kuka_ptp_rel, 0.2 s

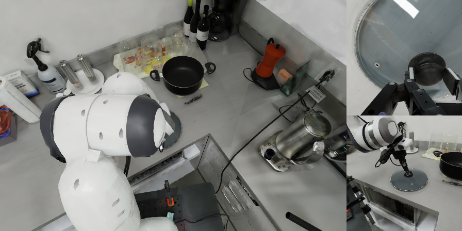R joints 3 24 -21 -143 -49 184 66, 497 -104 59, 26 -15 -95, 51 86 1, 46. Camera 21 -120 971, 49 -7 -87, -15 -99 -1

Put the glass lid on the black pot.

PTP_REL {A1 -6.09, A2 -5.04, A3 6.82, A4 -1.51, A5 4.14, A6 -4.21, A7 -4.87}
GRIP(5.9)
